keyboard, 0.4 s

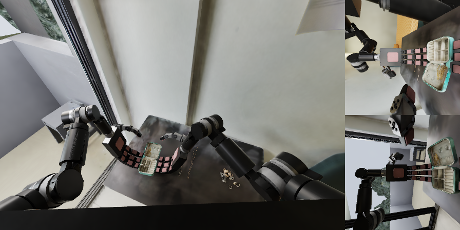R -67 718 446, -34 44 83, -63 56 -55, 117, tips -38 84 167, 76 207 223, 74 232 196, 70 254 167. L -180 727 469, 59 44 68, -30 -66 69, 117, tips -34 -91 164, 61 -216 209, 58 -238 180, 53 -260 151. Base. Camera 924, 0 73 69, 100 -1 0

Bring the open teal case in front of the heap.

R> d14 r1 s8 q2 l1 L> d15 r1 s11 q2
